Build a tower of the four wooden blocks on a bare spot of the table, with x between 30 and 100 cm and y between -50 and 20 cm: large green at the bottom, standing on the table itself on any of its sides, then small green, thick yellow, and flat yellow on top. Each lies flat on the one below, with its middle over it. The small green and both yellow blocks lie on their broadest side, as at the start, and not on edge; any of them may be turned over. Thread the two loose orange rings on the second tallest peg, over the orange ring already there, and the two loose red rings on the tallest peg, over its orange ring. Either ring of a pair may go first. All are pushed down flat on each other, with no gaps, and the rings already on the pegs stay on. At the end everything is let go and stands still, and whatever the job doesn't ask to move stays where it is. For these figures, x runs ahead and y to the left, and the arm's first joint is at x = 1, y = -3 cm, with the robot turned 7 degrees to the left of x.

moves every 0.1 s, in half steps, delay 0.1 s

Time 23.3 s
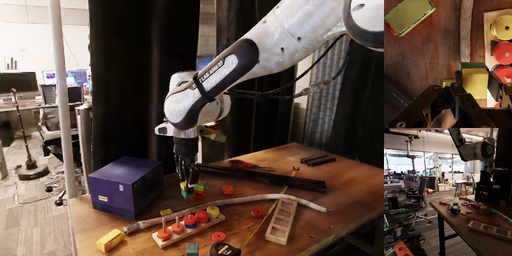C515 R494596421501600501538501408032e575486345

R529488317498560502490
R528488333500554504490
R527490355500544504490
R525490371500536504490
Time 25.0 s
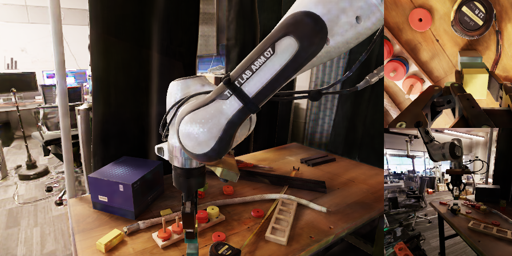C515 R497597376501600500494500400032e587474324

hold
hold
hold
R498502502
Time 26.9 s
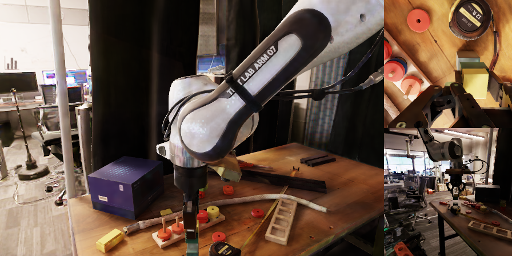C515 R498597376500600500494500400032e588474324

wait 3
R502508498
R502516498
R502524498
R502528500
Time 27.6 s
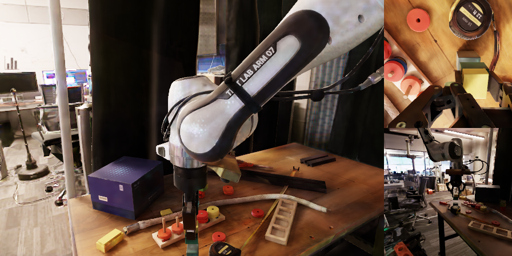C515 R497598376500600500494500400032e587474324

R502526500
R504522500
R504516498
R506510498
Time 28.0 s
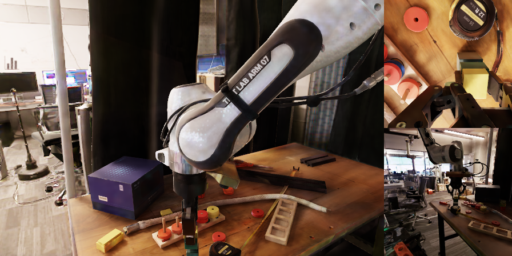C515 R497601376501600499494499400032e585475325

R506508498
R506506498
R506506498
R506506498
R506506498
R506504498
R506504498
R508504498
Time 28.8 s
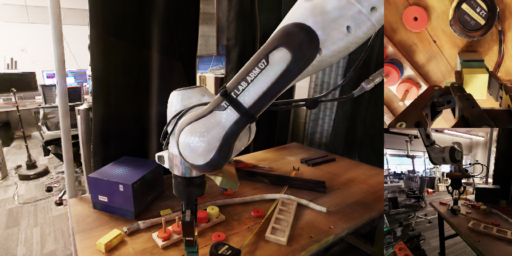C515 R497602376500600499494499400032e584475326

R506502498
R506500498
R504498500
R504498500
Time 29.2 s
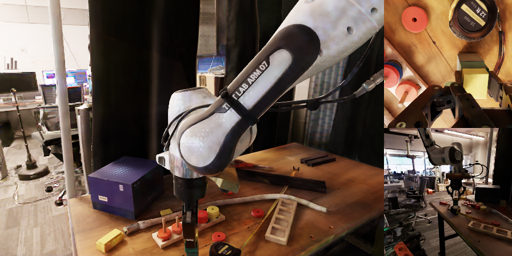C515 R497603376500600499494499400032e584475326

R504498500
R504498500
R504498500
R504498500
R504498500
R504498500
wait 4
R500498502502500500519
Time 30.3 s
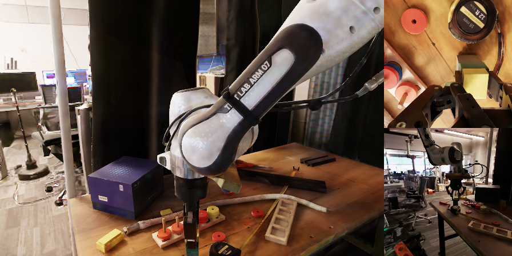C515 R498603375500600500494500400032e585475326

R500498502502500500519
R500498502500500500519
R500498500500500500513
hold
